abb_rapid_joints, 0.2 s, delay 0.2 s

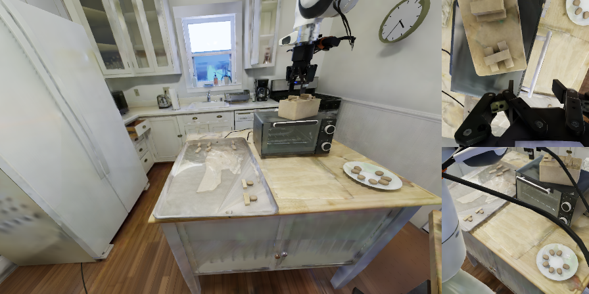R joints -28 10 14 -96 -7 107 -76, 593 -176 344, 1 -5 -100, -90 43 -3, 65. Camera 298 483 428, 71 -53 -47, -63 -78 -7
MoveAbsJ [-28.3,10.1,14.0,-96.0,-6.6,107.3,-76.5], vmax, fine, tool0;
g_MoveTo 65.5;

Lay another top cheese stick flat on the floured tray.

MoveAbsJ [-32.2,17.8,12.3,-84.2,-4.9,102.0,-87.6], vmax, fine, tool0;
g_MoveTo 65.9;
